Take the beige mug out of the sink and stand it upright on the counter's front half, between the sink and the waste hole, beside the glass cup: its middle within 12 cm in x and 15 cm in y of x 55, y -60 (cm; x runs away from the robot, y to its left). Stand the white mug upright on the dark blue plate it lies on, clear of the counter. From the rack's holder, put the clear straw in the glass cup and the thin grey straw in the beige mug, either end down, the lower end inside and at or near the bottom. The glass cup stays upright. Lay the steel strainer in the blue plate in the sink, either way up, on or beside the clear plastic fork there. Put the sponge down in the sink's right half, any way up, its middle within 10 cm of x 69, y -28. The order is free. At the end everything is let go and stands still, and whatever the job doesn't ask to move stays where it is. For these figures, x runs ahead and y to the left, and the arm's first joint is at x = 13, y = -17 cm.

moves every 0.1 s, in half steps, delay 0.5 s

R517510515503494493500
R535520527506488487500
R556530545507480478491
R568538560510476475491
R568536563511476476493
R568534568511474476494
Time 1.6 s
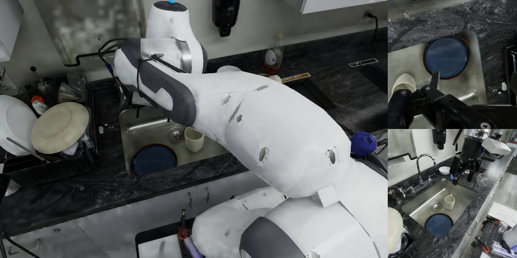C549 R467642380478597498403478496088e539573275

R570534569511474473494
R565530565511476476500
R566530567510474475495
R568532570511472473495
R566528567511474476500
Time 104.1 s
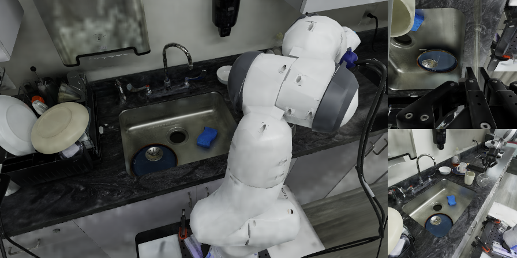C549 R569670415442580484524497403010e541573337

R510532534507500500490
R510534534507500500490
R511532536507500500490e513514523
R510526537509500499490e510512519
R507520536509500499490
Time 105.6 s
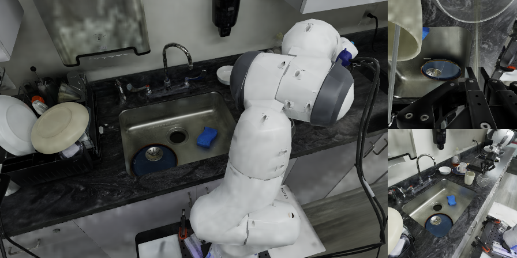C549 R572679419442581487523501403010e543576342

R498496497
R498498497
R498498497
R498498497
R498498497
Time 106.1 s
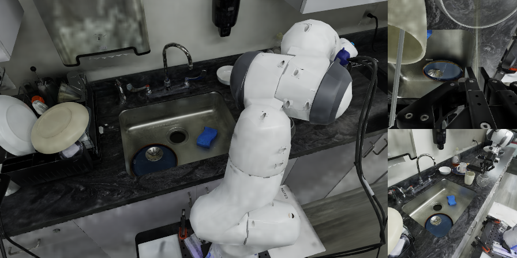C549 R573680420442581487523502403010e543577344

R498498497
R498496497500500500520
R498494497500500500520
R498474497500500500520
R498454497500500500511
R501422497498500501513
R504396495497500499510
R510392493494500499524
R517400489493500497516
R520414487493500497530
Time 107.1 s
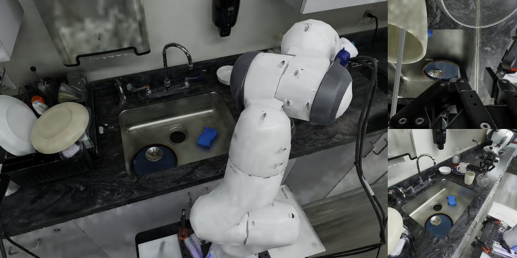C549 R573679421442581488523502403029e543577343

R522426486491500497521
R522432486491500497529
R522434486489498495520
R517452486489498495516
R513472487489498495510
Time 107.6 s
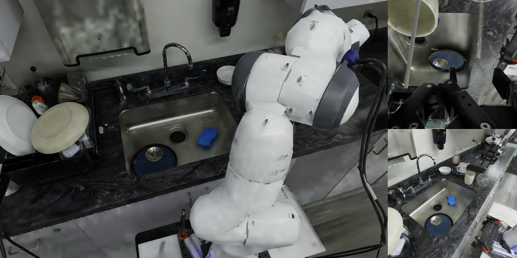C549 R574661423441580491523506403059e543575339

R510488486491500497500
R509498485491500497500
R509500485491500497500
R507500486491500497500
R507500488491500497500
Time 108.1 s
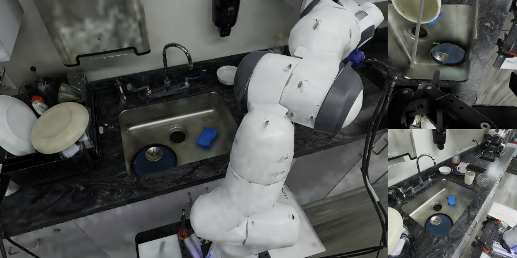C549 R576651423441580491523506403087e544575338

R504500495493500497500
hold
R501502502
R501504502
hold
